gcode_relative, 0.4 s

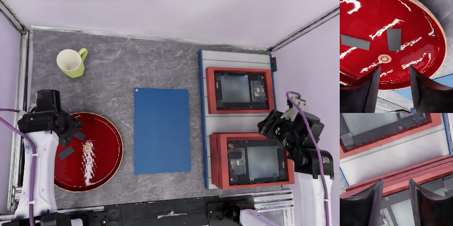R 360 -362 219, 55 -23 -80, -28 -96 8, 39. L 336 330 83, 1 3 -100, 84 -55 0, 44. Camera 307 171 900, 13 -23 -96, -1 -97 23

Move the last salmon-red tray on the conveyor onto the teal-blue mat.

T1 G91 G1 X10.4 Y2.9 Z-4.3 A-0.7 B1.3 C15.9 S39.8
T2 G91 G1 X0.0 Y0.0 Z0.0 A0.0 B0.0 C0.0 S44.2
